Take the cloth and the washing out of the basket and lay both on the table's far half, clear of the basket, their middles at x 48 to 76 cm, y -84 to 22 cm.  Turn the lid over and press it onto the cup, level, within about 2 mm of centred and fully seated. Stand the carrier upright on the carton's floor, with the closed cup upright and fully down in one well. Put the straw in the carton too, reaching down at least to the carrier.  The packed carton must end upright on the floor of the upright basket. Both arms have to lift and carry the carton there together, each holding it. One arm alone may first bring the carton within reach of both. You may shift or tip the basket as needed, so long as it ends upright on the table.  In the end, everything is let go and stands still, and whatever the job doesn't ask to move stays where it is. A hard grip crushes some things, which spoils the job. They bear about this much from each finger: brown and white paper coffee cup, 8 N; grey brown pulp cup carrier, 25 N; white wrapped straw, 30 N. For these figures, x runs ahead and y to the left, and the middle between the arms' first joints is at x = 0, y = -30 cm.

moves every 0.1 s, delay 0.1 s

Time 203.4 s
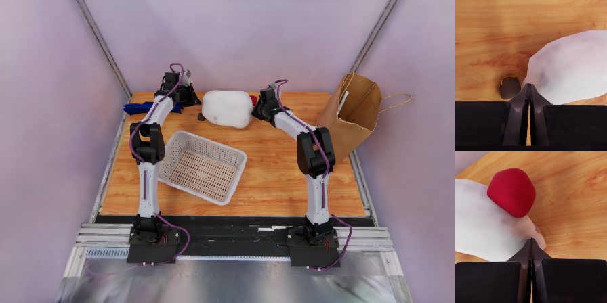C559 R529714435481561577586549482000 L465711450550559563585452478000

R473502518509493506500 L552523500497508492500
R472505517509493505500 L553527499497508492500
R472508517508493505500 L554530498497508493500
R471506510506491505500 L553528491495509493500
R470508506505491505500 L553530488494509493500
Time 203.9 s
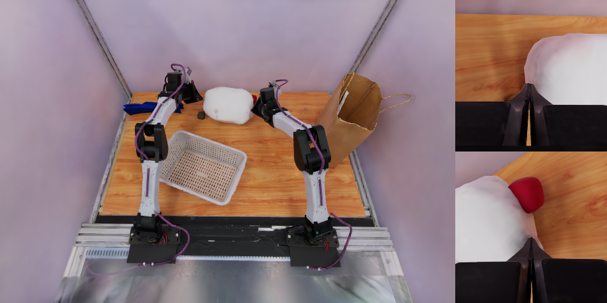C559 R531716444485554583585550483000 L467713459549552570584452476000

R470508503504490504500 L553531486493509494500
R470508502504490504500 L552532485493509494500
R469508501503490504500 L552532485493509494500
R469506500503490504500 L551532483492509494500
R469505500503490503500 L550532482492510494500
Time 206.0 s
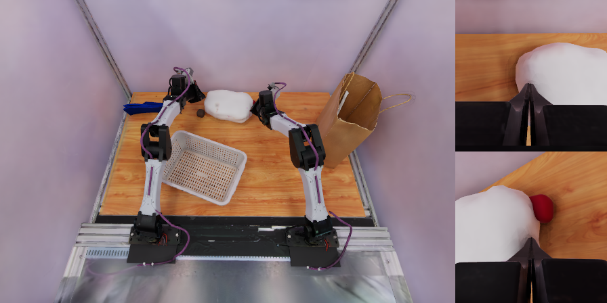C559 R531722450487548587585551484000 L469717467548545576584452476000

R503498499 L497500502
R511491497 L491494503
R518485494 L484488504
R519478491500495493514 L482485499502504507514
R520470488500492486506 L482488494502507514506
R517462486501488479505 L482494489502509521506
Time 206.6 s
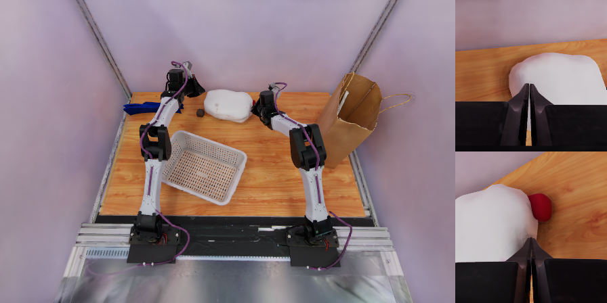C559 R532722449486549586586550486006 L468708468550541577583453470006

R519455486503487476500 L485486486503511524500
R521454486503487473505 L486480486506513526500
R522457486502487471505 L485483485507512527500
R522459486502488472506 L487489483505511525505
R521461484501488472500 L490493481503510524505
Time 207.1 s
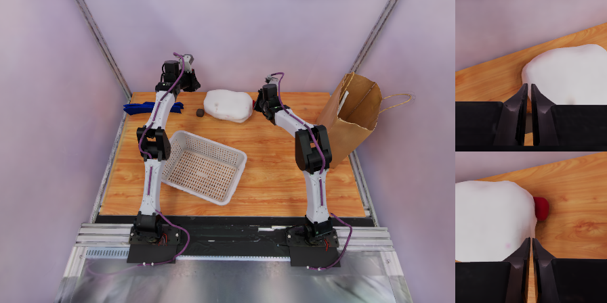C559 R534712446483550585595532500006 L465698467549543575587475457005

R522458477501490474500 L500478471502509521508
R524453473501491475500 L511460462504508518505
R527449467501495481500 L520451457505506512509
R531450464501499486500 L525450457506504508506
R534456461500503490500 L524458463507502504505
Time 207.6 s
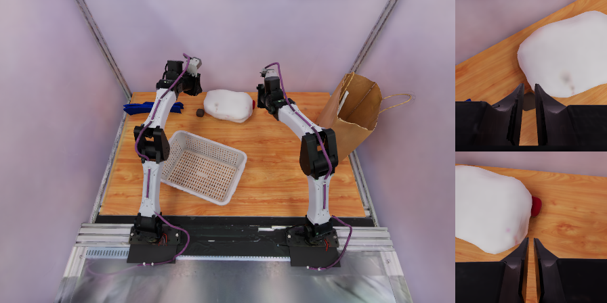C559 R536699441482552584598508516010 L467696457549554569584493446015

R532476467498505492500 L513476478506499503500
R532485466496506493505 L511486479504498503506
R533487465495507493505 L512486479503497502505
R535485460495507493500 L516481472503498501500
R532483467496507494500 L514476476504498500500
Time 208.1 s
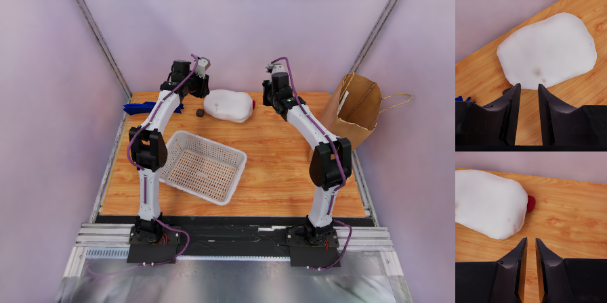C559 R541684430484549586599504515014 L477686444551553568581497442023

R533477466498507495500 L515470475505498499506
R533478466497508495500 L515471475505497499506
R536480461496508495500 L516476470503496499505
R533487466496508495500 L513482476502497500500
R534486465496508495500 L514481475502497500506
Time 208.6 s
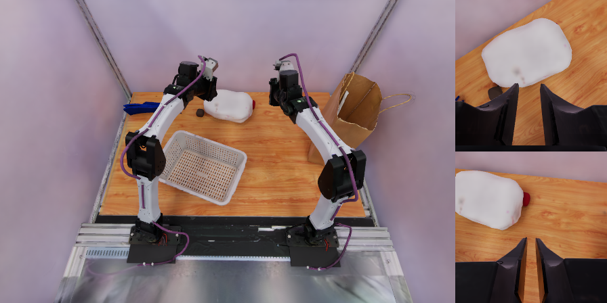C559 R545671420487547587599503513014 L487678433553549569580498440029

R533487464495509495500 L513480475502496500506
R535486461494509495500 L515481469502496500500
R532491467494509496500 L512484475501496500500
R535488467495509496505 L513482473502497499505
R538487468496510496505 L512482474502496499505
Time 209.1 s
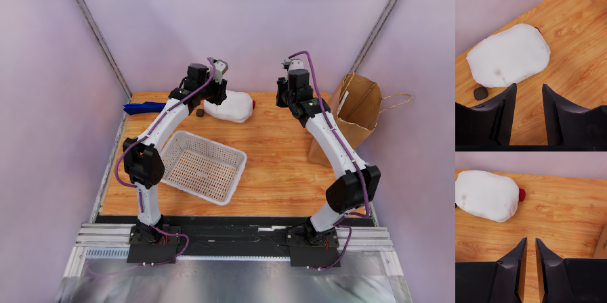C559 R550662410490547588599503510015 L496671423555547569578499438035

R542484465496511496500 L514484470501496500500
R539486471497511497500 L511486476501496500500
R543485473498511497500 L512484474501496500506
R546486474499512497500 L509487473500495500506
R551485473499513497500 L512487469500495500505
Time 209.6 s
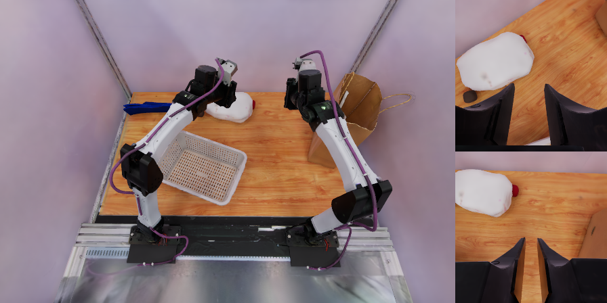C559 R557656402494547588600503505019 L505663414557543570577499437041

R544488476499512497500 L508492473499496501500
R546490477499512497509 L509491473499496501506
R549494479498513497509 L508491474499495502506
R556496479498514497507 L511490470499495502500
R547498480497512497500 L508490474499496501500
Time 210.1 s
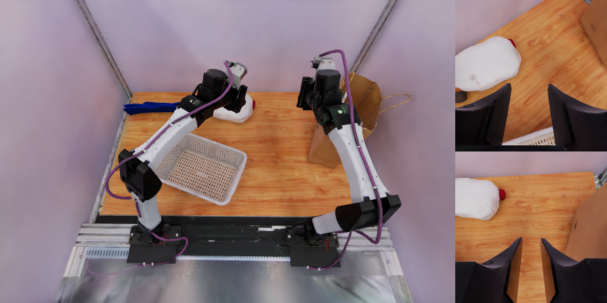C559 R569650397503544590600503495028 L513658404559541570577499436049

R547498480498511498505 L507482474500495500506
R548501480498511498505 L506477475501494499506
R556502480498513498500 L510473471502494499500
R546505482497510498500 L508478475502495500500
R543507481496509498505 L507479475502495500505
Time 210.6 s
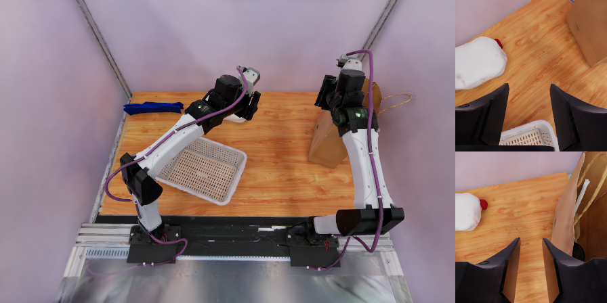C559 R583646394514541590598505482032 L521654394560541569576499435054

R544509482496509498506 L505480477501494500505
R552509481496511498500 L509478473501494500500
R543509482496509497500 L507482478501495500500
R542507481496509498505 L508489484501495501505
R542507482497509498505 L508500492499494503505
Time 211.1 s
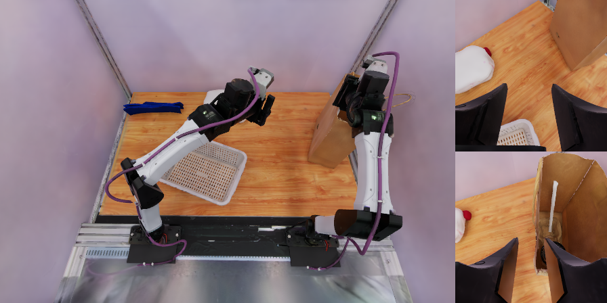C559 R600643391525539588595506470039 L531643381563535569574499433059

R550506480497510498500 L513502493499494504500
R542506482497509498500 L512507495499495504500
R540503483498508498505 L515519508498495505500
R538502485498508498505 L513528521497494506500
R541500485499509498500 L515528529498494505500
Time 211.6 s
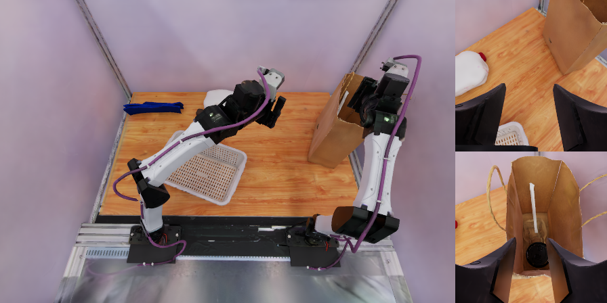C559 R613643387533540586592507461045 L537639378564533570574499433063

R542499485499509498500 L514529528498495505500
R529499490499506498500 L505523520498495505500
R523503493499504498500 L498513515499495503500
R520507494499504498500 L494507510499495503500
R522510493499504497500 L493506508499496503500
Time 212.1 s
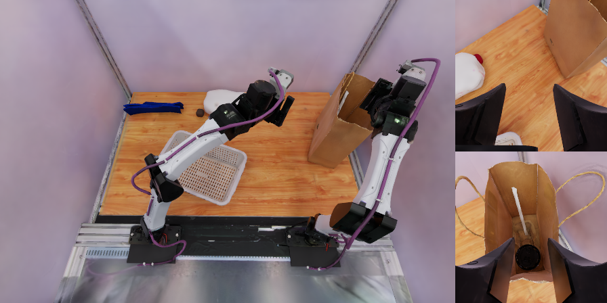C559 R623642384540539583588508454047 L543645383562535570575499433063

R522513492498505498500 L493507509499496503500
R520517492497504498500 L493512509499496503500
R518515491497504498500 L494514508498496504500
R518515491497504498500 L496513506499496503500
R518514490497505498500 L498510503499498503500
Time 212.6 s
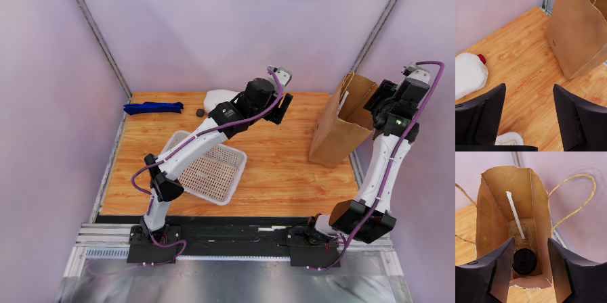C559 R627644384542537583587509452047 L542644384561535571576500435063

R516513490497504498500 L500507501
R514511490497504498500 L500504500
R512510490497503498500
R511509490497503498500
R510509490497503499500
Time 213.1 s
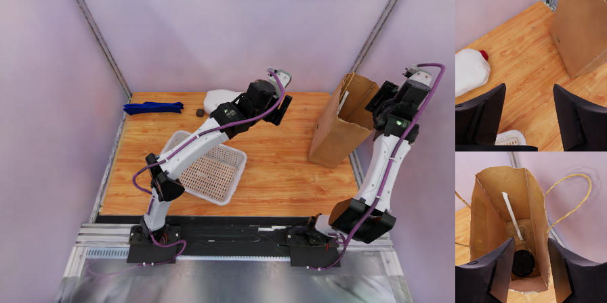C559 R628645384543537582587509451047 L542647385559538572577501436063

R510509490496503499500 L501497499
R508508491497503499500 L501497499
R504505493 L501497499
R501504495 L500497500
R501500497 L500497500
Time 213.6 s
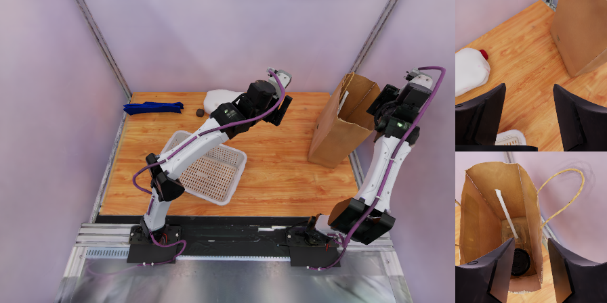C559 R631648382545538581586507449047 L542647385559538572577501436063

L500497500
L500497500
L500497500
L500497500
L500497500
L501497499
L501497499
L501497499
L500497500
L500497500
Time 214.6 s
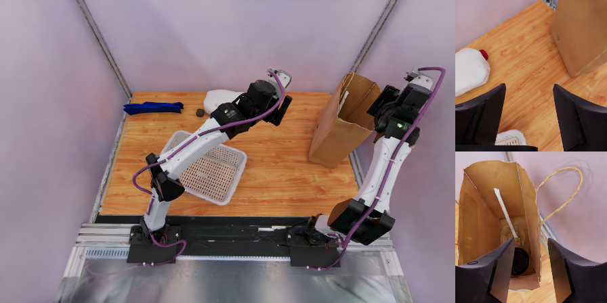C559 R631648382545539580586506449047 L542647385559538572577501436063

L500497500
L500497500
L500497500
L500497500
L501498499
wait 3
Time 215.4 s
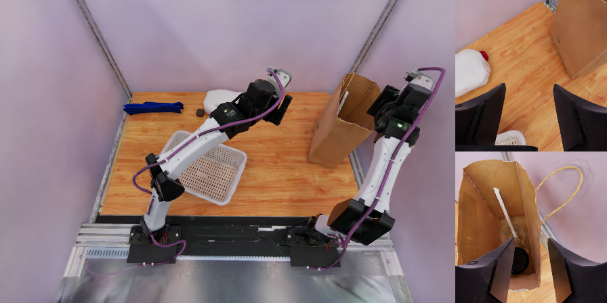C559 R631648382545539580586506449047 L542647385559537572577501436063

hold
hold
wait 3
R504512503
R507521506
R508524506
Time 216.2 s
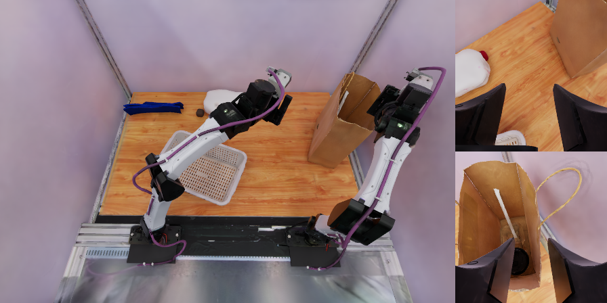C559 R631648382545538580586506449047 L542647385559537572577501436063

R507528506
R504524506
R503521506
R501516505
R500511503
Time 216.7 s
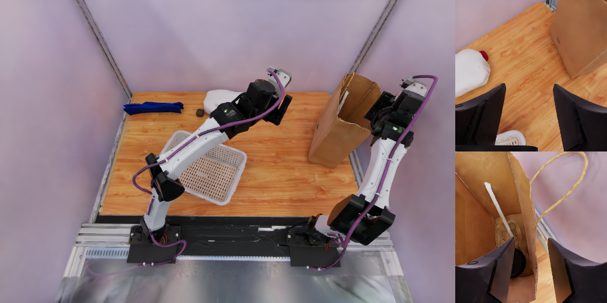C559 R634657383546541579585506447047 L542647385559537572577501436063

R500509502
R499511501
R499512500
R498511500
R498510500
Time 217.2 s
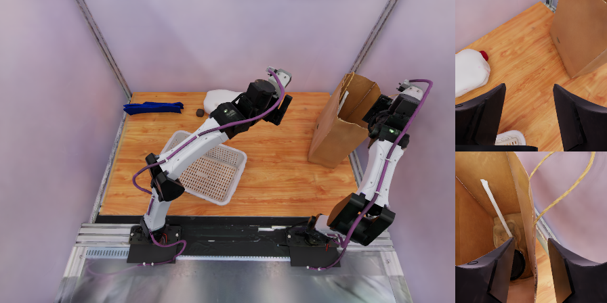C559 R634661384546541579585506447047 L542647385559537572577501436063

R498507500
R498504500
R498502500502499499460
R498502500502499499460
R498503499501499499464
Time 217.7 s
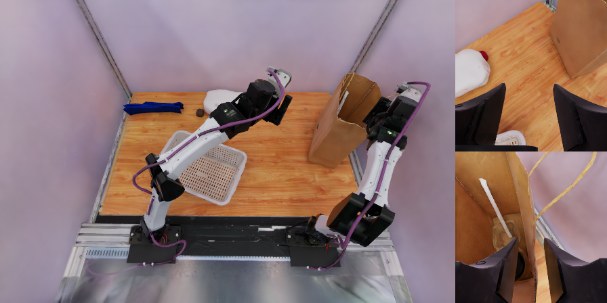C559 R634662384546540579585506447021 L542647385559537572577501436063

R497503499501499499494
R497503499
R498503500
R498503501
R499503501
